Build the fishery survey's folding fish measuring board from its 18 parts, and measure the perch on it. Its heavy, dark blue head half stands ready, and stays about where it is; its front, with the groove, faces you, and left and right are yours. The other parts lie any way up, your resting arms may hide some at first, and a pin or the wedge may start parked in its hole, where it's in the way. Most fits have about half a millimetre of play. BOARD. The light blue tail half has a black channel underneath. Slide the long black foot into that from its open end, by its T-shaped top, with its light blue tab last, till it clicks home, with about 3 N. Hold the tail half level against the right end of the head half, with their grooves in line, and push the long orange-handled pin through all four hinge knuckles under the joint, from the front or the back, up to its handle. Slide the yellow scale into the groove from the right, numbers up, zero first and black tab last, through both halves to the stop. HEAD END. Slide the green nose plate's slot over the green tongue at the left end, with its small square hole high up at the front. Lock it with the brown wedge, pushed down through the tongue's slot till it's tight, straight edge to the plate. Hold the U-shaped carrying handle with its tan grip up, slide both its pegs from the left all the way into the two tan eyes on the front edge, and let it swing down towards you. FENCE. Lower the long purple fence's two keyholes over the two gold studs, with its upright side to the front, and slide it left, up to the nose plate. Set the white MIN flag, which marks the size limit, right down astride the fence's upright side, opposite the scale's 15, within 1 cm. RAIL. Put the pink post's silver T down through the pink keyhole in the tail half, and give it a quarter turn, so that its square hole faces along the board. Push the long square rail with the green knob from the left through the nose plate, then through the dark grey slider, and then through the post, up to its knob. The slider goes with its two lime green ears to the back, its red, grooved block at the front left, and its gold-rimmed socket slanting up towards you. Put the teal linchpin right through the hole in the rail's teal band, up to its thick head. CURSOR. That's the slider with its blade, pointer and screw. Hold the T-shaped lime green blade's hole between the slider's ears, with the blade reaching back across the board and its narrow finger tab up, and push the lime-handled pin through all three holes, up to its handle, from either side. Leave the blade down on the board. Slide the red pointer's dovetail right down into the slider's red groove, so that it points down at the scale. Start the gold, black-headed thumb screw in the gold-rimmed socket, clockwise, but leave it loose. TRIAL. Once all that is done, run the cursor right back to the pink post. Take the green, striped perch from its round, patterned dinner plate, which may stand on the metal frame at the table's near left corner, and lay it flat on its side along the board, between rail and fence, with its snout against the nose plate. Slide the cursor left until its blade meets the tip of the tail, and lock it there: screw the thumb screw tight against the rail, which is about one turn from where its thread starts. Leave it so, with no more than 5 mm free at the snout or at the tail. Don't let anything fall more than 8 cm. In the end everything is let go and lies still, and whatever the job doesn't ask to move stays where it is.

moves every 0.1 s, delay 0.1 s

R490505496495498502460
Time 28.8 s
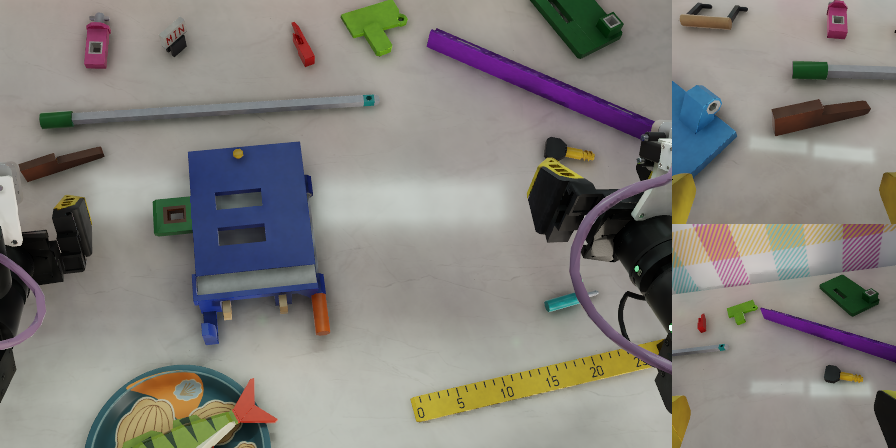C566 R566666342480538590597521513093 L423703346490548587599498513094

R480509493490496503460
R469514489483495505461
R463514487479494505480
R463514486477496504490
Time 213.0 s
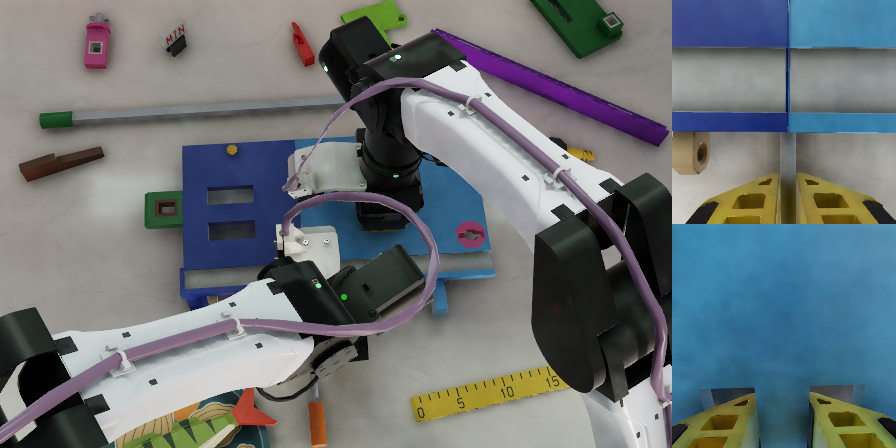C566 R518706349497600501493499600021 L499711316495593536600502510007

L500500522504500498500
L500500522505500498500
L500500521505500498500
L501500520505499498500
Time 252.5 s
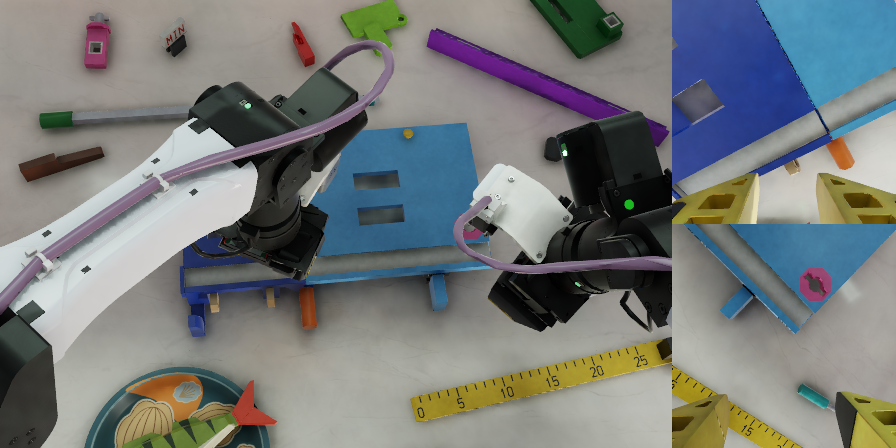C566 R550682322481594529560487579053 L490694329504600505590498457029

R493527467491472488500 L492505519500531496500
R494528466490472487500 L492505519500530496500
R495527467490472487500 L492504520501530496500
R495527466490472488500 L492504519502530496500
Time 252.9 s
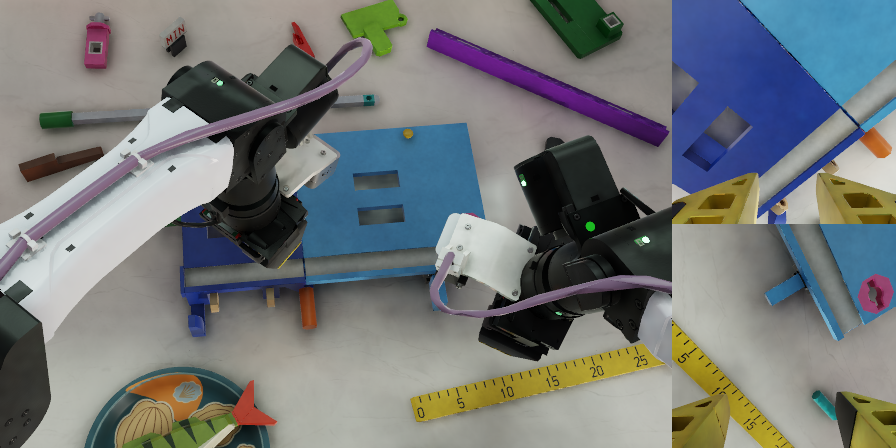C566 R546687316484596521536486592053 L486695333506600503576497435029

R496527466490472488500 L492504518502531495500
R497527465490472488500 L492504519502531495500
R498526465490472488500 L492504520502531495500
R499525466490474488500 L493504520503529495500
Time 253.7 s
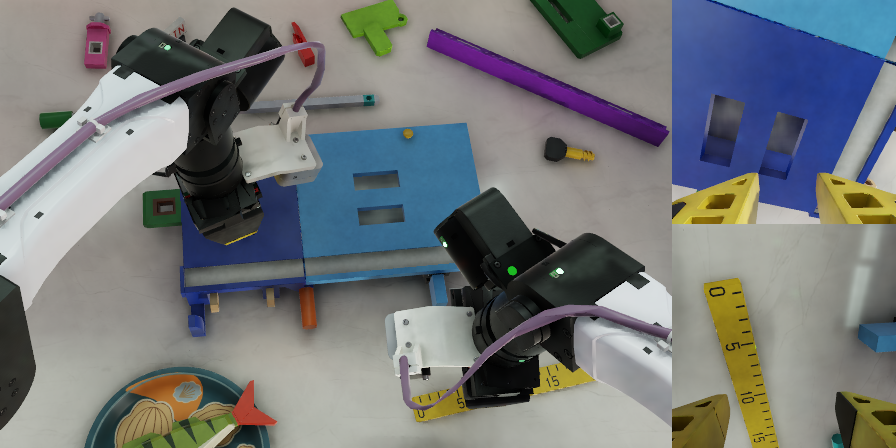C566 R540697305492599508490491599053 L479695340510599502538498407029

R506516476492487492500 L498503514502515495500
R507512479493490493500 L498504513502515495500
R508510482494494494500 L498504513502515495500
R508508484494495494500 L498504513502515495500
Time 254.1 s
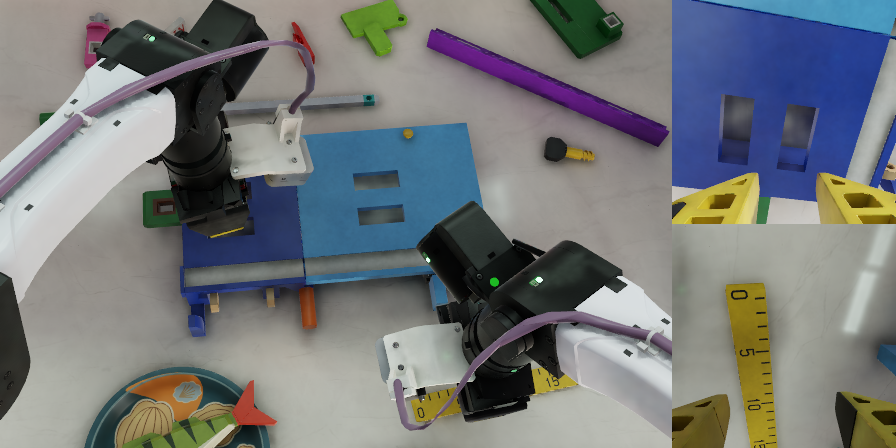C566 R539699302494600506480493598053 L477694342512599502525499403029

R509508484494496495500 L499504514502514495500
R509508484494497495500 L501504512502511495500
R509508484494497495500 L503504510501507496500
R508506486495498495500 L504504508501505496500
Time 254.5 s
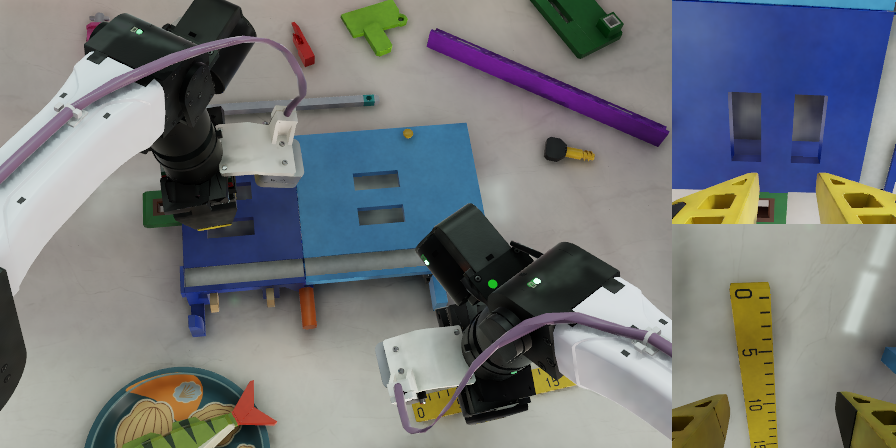C566 R539700302495600504478495597053 L475694344513599502515500401029

R506504490496498496500 L504504508500503496500
R504502494498499498500 L504504508500503496500
R503501497 L504504508500502496500
R501500498 L503504506500501496500
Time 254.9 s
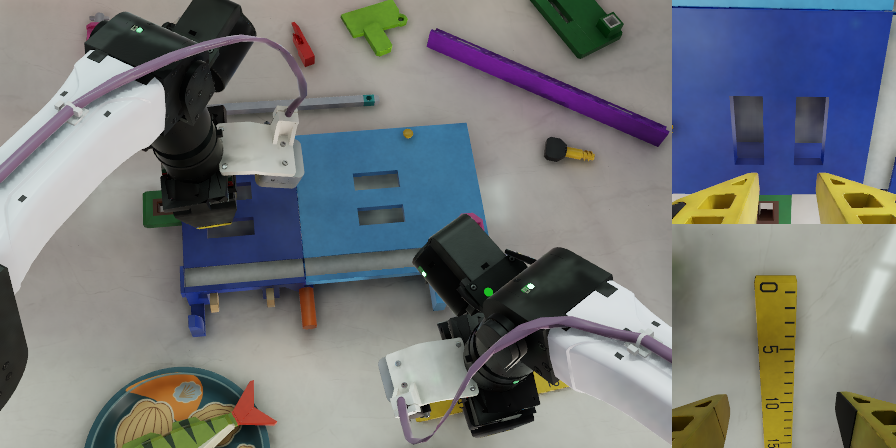C566 R541702299499600501476499597053 L476695345514599501512499401029

L502502505501501497500
L502500504
L502500502
hold
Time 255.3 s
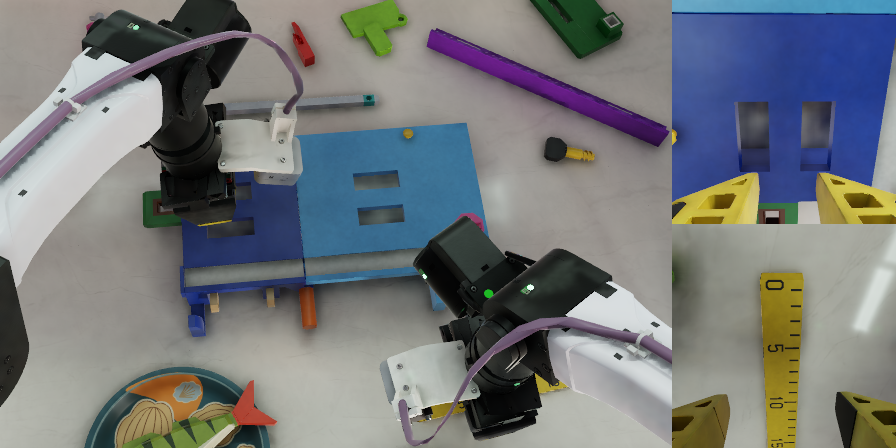C566 R541702298499600500476500597053 L476695346516599501511499401029

hold
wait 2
R500506500500501500500
R500513500500502500500
R500519500
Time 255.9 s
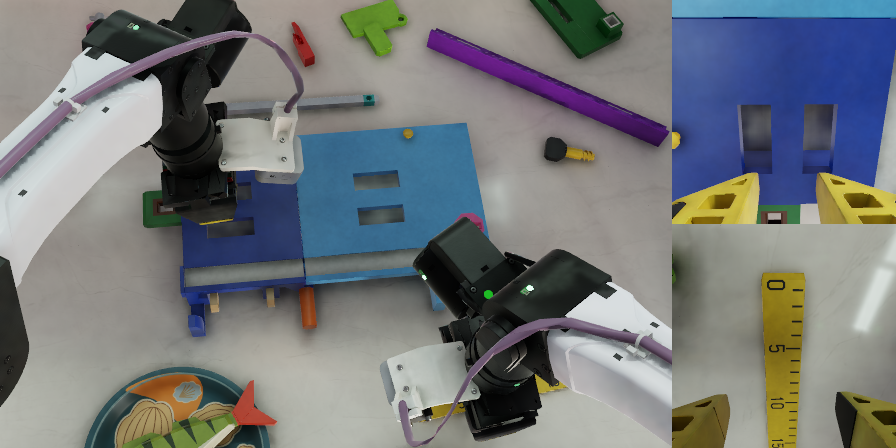C566 R541702298500600500476500597053 L476695346517599501511499401029

R497521504501502502500
R494516507502502502500
R492515509503502503500
R492514510504502503500
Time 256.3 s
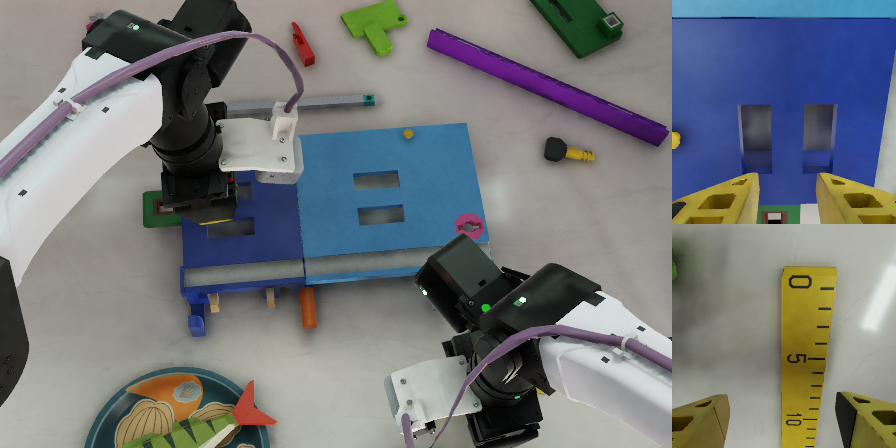C566 R543707296501600497476503597053 L476695346517599501511499401029

R494515508503502503500
R494513508503502502500
R493512508503502502500
R493512508502502502500
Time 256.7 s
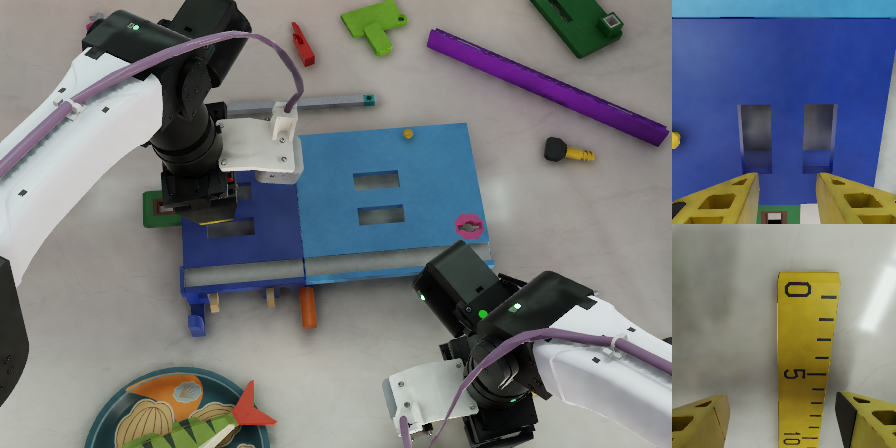C566 R542711296501600498476502597053 L476695346517599501511499401029

R494512507502502502500
R495511507502502502500
R495508507502502503500
R495506507502502502500
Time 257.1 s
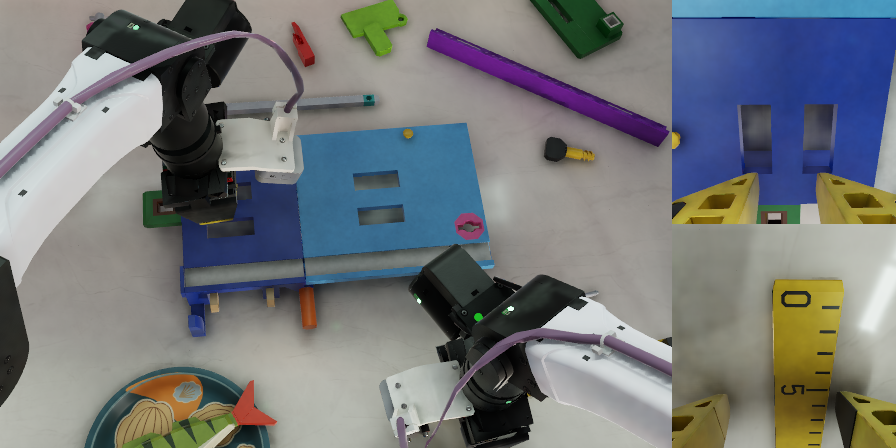C566 R542713296501600498476502597053 L476695346517599501511499401029

R495506507502502502500
R495506507502502502500
R495506507502502502500
R495506507502502502500
R496506506502502502500
R496506506502502502500
R496506506502502502500
R496506506502502502500
R496506506502502502500
R496506507502502502500
R496506506502502502500
R496506507502502502500
R496506507502502502500
R496506507502502502500
R496503507502502502460
R496500507502502502460
R497500504501502501467
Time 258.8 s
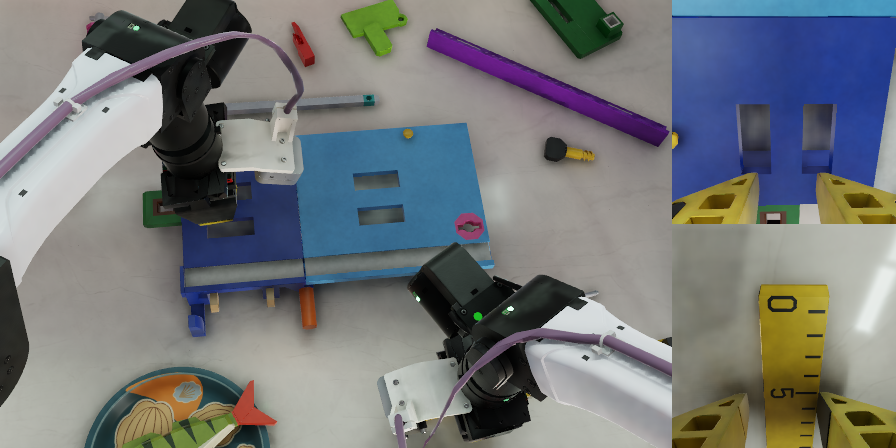C566 R541713298500600500476500597029 L476696346517599501511499401029

R498500503501502501476
R498500503501502501476
R498500504501502501476
R498500503
R498500503
R498500503
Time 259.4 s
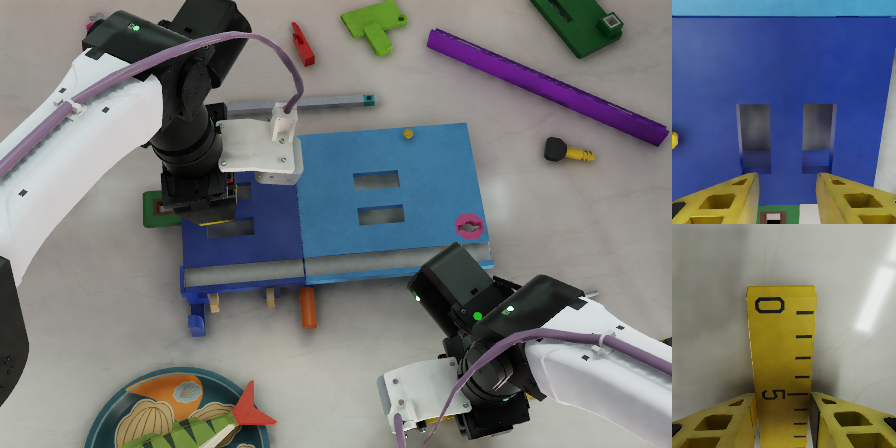C566 R541713298500600500477500597025 L476696346517599501511499401029

R498500503
R498500503
R499500502
R499500502
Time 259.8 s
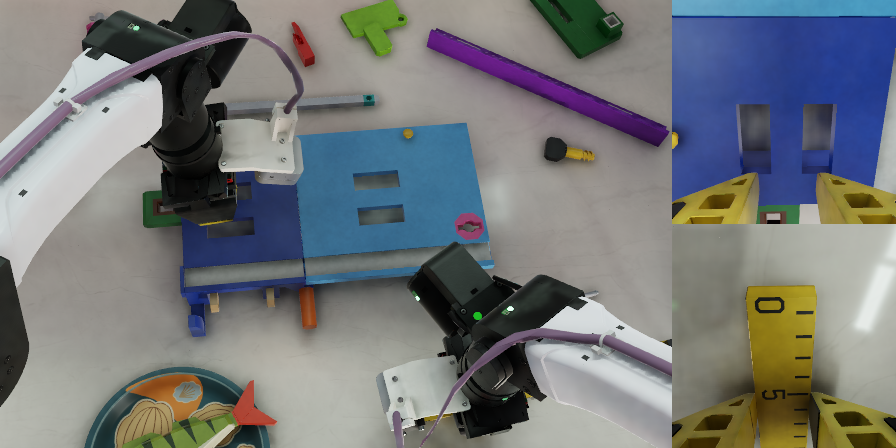C566 R541713298500600501478499598025 L476696346517599501511499401029

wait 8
R499493500 L503506499
R499487500 L506512499500501500500
R499475500 L506516499
R500468499 L506516502
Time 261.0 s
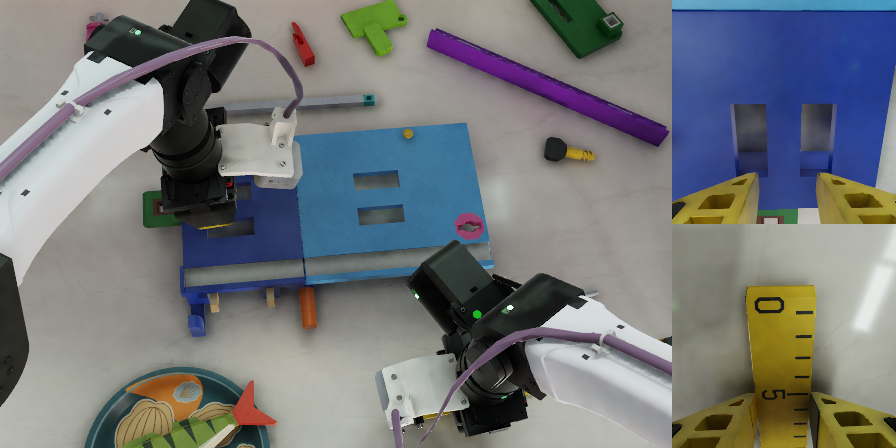C566 R540712299499600502478498598025 L476697345516599501511499401029

R503470495 L506514502
R506471491 L507513502
R508474488497500498490 L507514501
R508474488497499498490 L506515499
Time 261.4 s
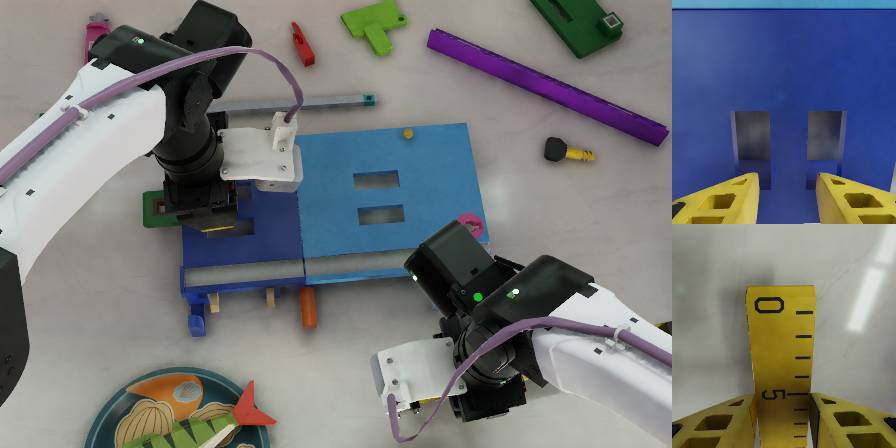C566 R539706301498600503478496598025 L476700346517599502511500401029

R507476490497500499490 L506514499
R507478490 L506512499
R507482490 L506510500
R506485490 L505512499
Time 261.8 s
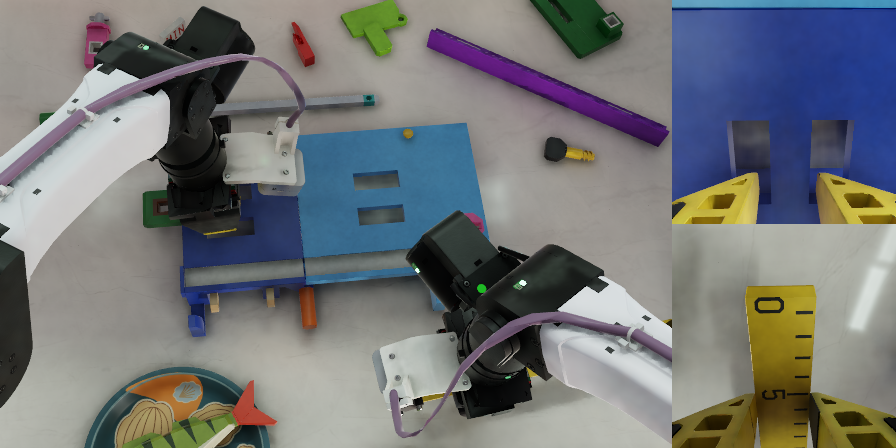C566 R539702301498600502478497598025 L477702346517599502511500401029

R506487491 L505514498
R505488491 L505516498
R505488492 L506514499
R504488493 L506511499
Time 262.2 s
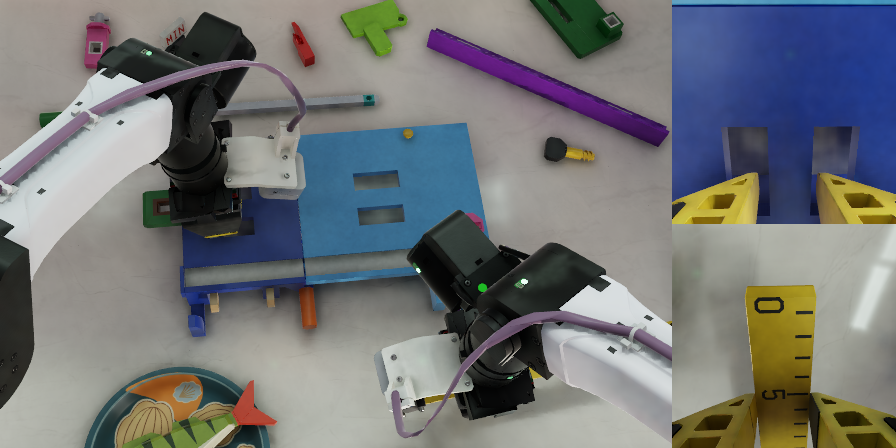C566 R540701300499600502478498598025 L477704346517599502511500401029

R504489494 L505508499
R503494495 L504507498
R503498495 L504507498
R502501497 L504507498
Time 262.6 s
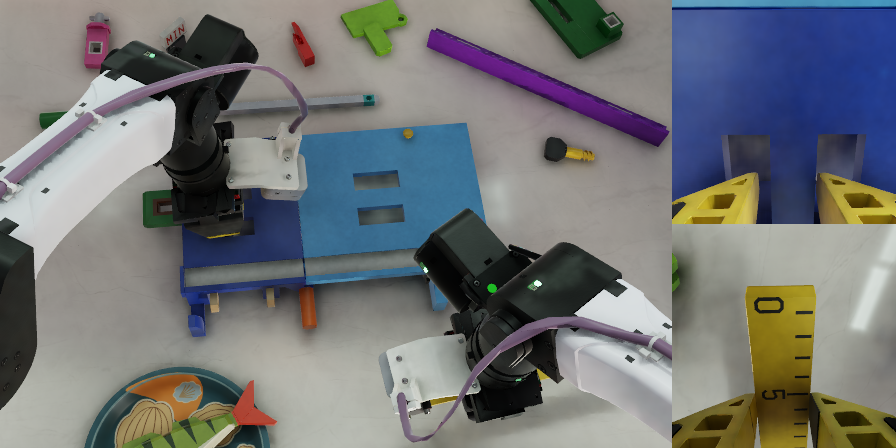C566 R540698299498600501478498598025 L477705346517599502511500401029

L504506498
L502504499
hold
hold
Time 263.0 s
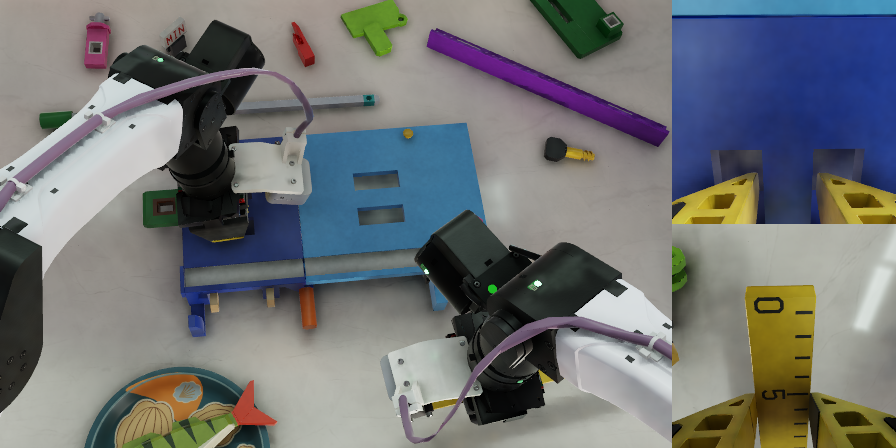C566 R541698298499600500478499598025 L478706346516599501511500401029

hold
L500501500500500500471
L500501500500500500471
L500500500500500500480
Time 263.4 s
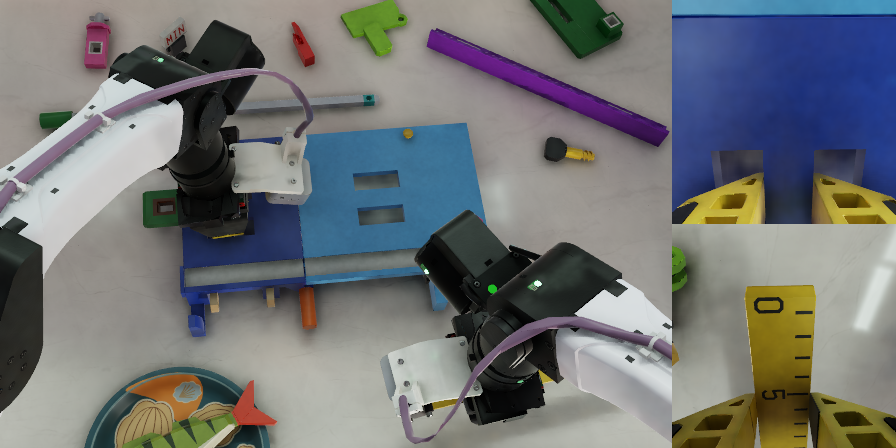C566 R541698298499600500478499598025 L478707346516599501511500401021

L500500500500500500480
L500500500500500500480
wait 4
L503500497
L506500495
L509500493
L511501491
L511501491
L513501489
L516500487
L517501486
L519501485
L521500483
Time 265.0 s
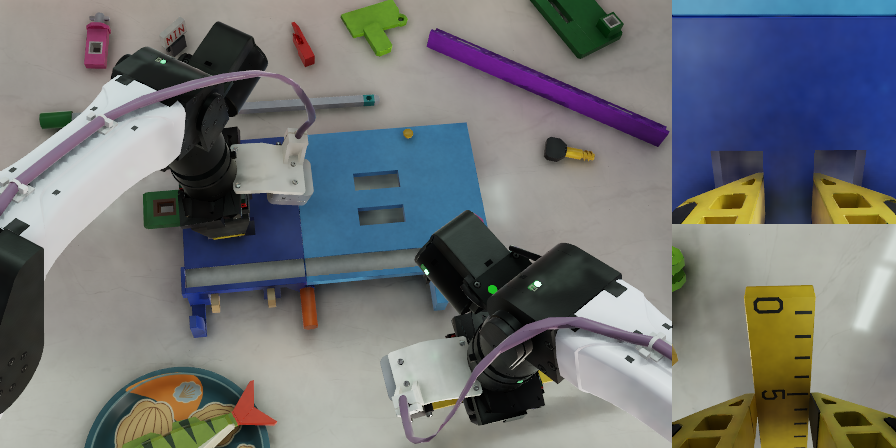C566 R541698298499600500478499598025 L479707346515599502512500401021

L522500482
L521501483
L520501484499502498490
L520500484498503498490
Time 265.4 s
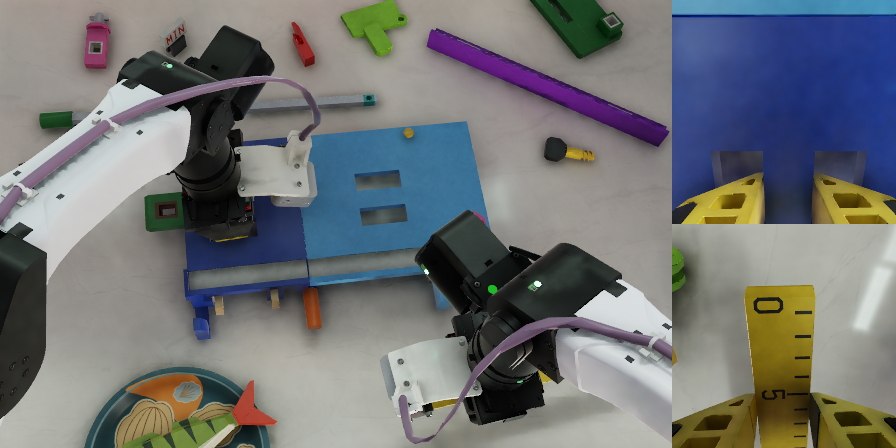C566 R541698298499600501478499598025 L479707345514599503513501401021

L520500484498503497490
L520500484498503497490
L520500484498503497490
L520500484498503497490
L520500484498503497490
L520500484498503497490
L520500484498503497490
L520500484498503497490
L520500484498503497490
L520500484498503497490
L500500500500500500490
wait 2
L502500499
L505500496
L508500494
L510500492
L512500490
L514500489
L516500487
L518500485
L520500484
